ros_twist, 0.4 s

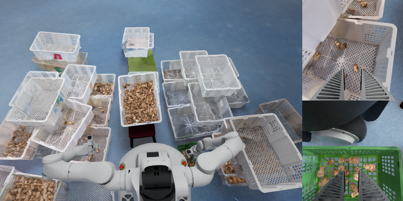R 251 -340 117, -5 16 -99, 99 15 -2, 35. L 368 536 236, 35 22 -91, 16 -97 -17, 41. Camera -90 25 1659, 54 -2 -84, -5 -100 0

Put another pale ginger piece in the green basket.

right_twist: {linear: {x: 0.000, y: -0.001, z: 0.150}, angular: {x: 0.00, y: 0.01, z: 0.00}}
right_gripper: {position: 0.036}
left_twist: {linear: {x: 0.000, y: 0.000, z: 0.000}, angular: {x: 0.00, y: 0.00, z: 0.00}}
left_gripper: {position: 0.043}
